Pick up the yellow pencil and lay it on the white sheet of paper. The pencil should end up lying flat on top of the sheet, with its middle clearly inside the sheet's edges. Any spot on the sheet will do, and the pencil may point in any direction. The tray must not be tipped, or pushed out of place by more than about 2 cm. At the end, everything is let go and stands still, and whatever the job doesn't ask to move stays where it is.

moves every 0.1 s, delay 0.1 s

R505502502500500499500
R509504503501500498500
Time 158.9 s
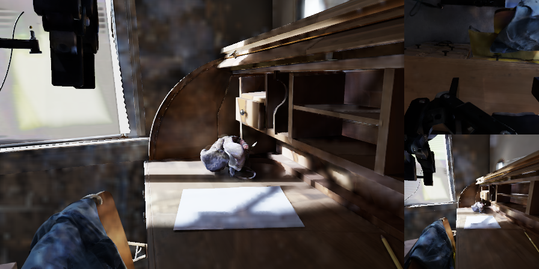C512 R473505314493599492473505596083e363418289

R523510508502500494500
R534515512503499492500
R529514511503499493500
R531517512503499493500
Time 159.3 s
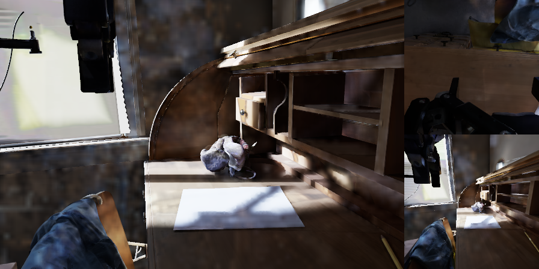C512 R480508316500600494473505596083e367417289

R535518514504499492500
R540520516504499490500
R530516513503499493500
R531517514504499493500
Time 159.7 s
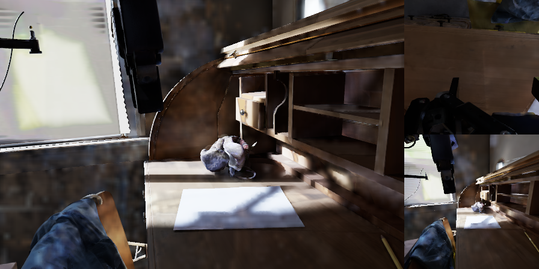C512 R490513319508600497473505596083e373416291

R534518515504499492500
R539520517505499490500
R530517514504499493500
R531519515504499493500
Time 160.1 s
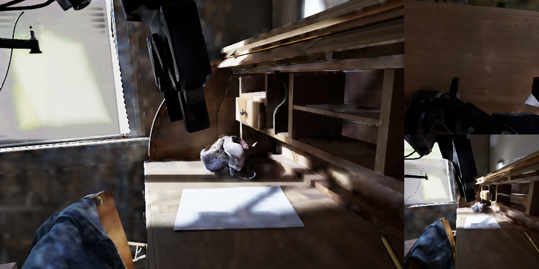C512 R500518322517599501472504596083e380415293

R534520516504499492500
R539522518505499490500
R530518514504499493500
R531520514504499493500
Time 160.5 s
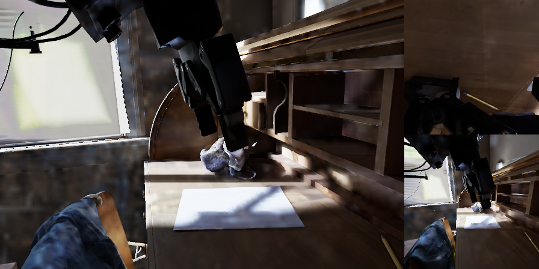C512 R509523326525597503472504596083e388414294

R535520515504499492500
R541521517505499490500
R533518514504499493500
R535520514504499493500
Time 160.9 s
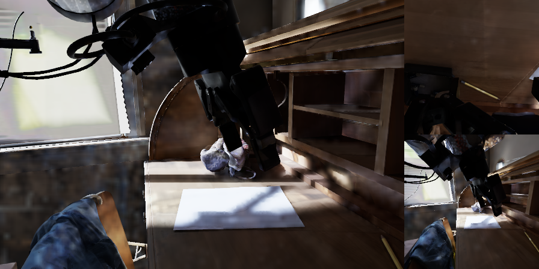C512 R518529329533594507471503596083e397415296

R539520515504499491500
R544522516505498490500
R535519513504498492500
R536522513503498492500
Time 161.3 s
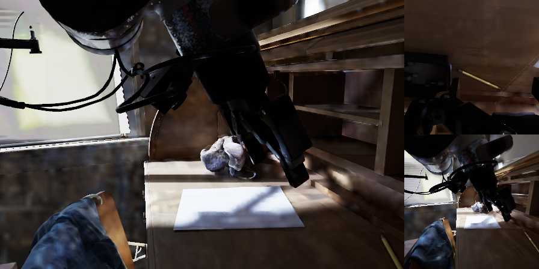C512 R528536333542590511471501596083e409417299

R539522514503498491500
R544524516503498490500
R536520513503498492500
R537523513503498492500
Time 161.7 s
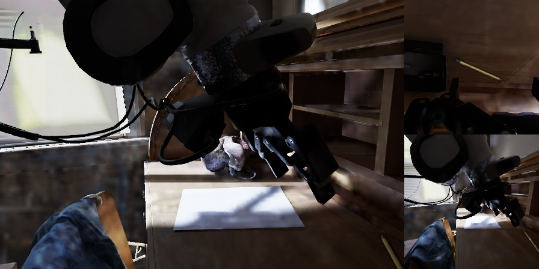C512 R536541336549586514471501596083e419421302

R540524512503498491500
R544526512503498489500
R537522510503499492500
R538525510503499492500
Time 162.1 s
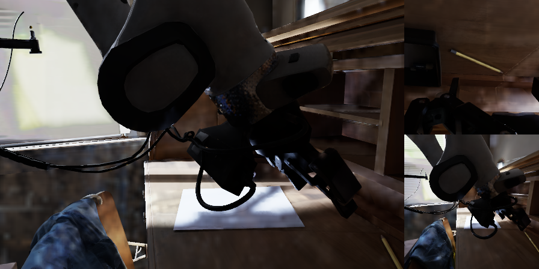C512 R546549339556581518470500595083e432428304

R540525511503498491500
R541525512503498490500
R536522510502498491500
R532521509501498494500
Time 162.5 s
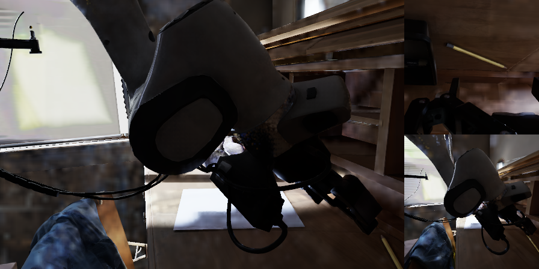C512 R555556342562576520470499595083e442436305

R528518508500498496500
R526514508500498497500
R523510507500498498500
R519509507499498498500
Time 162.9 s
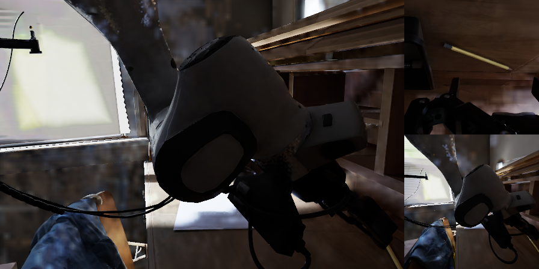C512 R560561343564574521470499595083e448442306

R516508506499498498500
R512505505
R511505505
R511505505
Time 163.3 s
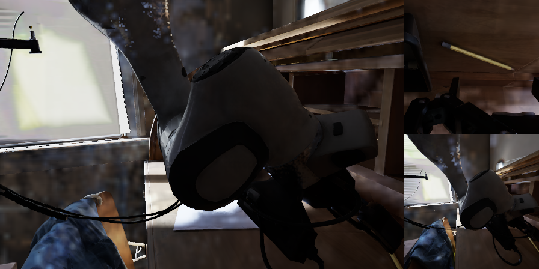C512 R563563344564574521470499595083e451445306

R511506505
R511506504
R509504503
R508503502
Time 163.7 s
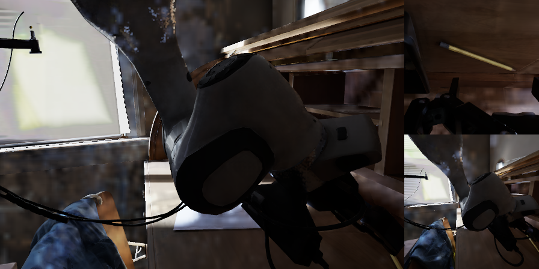C512 R565565345564574521470498595083e452447306

R506501502
R505500502
R504500502
R504500501
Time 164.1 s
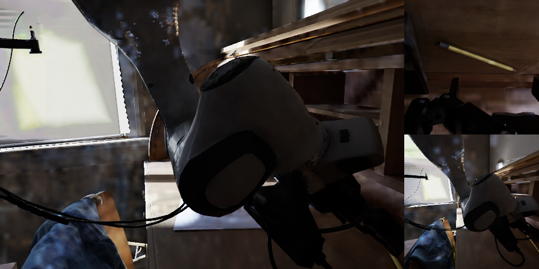C512 R565565345564574522470499595083e452448307

R504500501
R503501500
hold
hold
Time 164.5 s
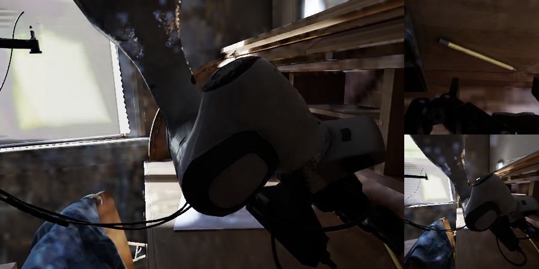C512 R566565346565573521468500595083e453448307

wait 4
R502502501
R505506502
R513514504500500500489
R521523507500500500489
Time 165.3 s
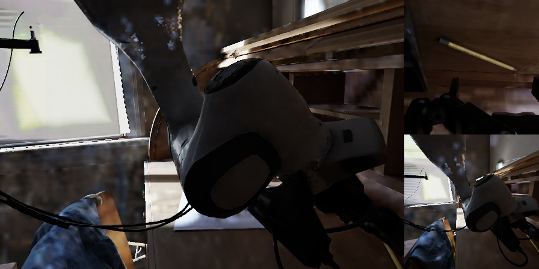C512 R567566346565573521468500595081e453450307

R525528508500500500484
R527529508500500500492
R522524507500500500494
R520520506500500500496
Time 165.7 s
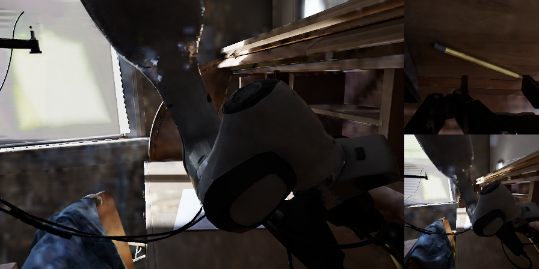C512 R572572347565573521468500595064e457456309

R517516505
R514512504500500500495
R512511504
R510510503
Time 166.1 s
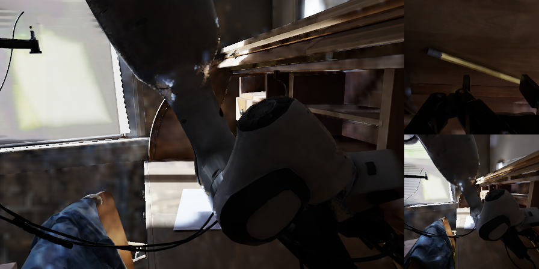C512 R576577349565573521468501595059e460462310

R509509503
R508509502
R508509502
R507508501
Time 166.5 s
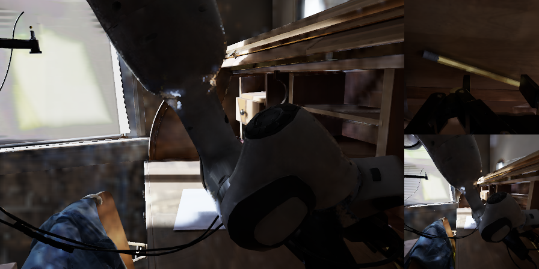C512 R579579350565573521468501595059e461465311

R506507501
R504505501
R503504501
R501502500
